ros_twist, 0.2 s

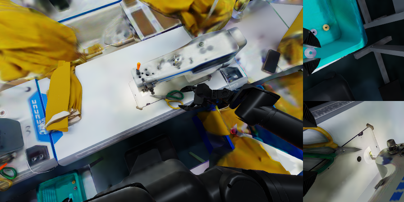R 281 -320 52, 39 59 -71, 83 -55 0, 77. L -4 523 -146, 42 -30 -86, -45 -89 9, 19. Camera 204 -117 699, 19 -8 -98, -40 -92 0

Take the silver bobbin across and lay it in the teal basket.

right_twist: {linear: {x: 0.000, y: 0.000, z: 0.000}, angular: {x: 0.00, y: 0.00, z: 0.00}}
right_gripper: {position: 0.078}
left_twist: {linear: {x: -0.041, y: 0.175, z: -0.222}, angular: {x: 0.34, y: -0.05, z: 1.43}}
left_gripper: {position: 0.000}
